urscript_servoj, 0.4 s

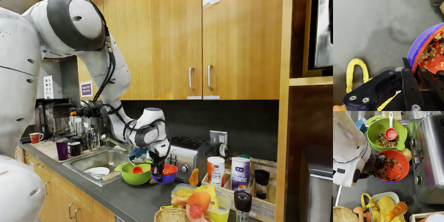R joints -2 11 -2 -139 11 163 63, 550 -32 105, 22 5 -97, 95 21 23, 7. Camera -91 -391 489, 89 44 -9, 44 -90 -3
servoj([-0.0321, 0.1974, -0.0310, -2.4175, 0.1925, 2.8372, 1.0989])
rq_move(235)

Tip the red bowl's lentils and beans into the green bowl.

servoj([-0.0210, 0.1654, -0.0458, -2.1661, -0.0074, 2.3323, 1.0490])
rq_move(255)
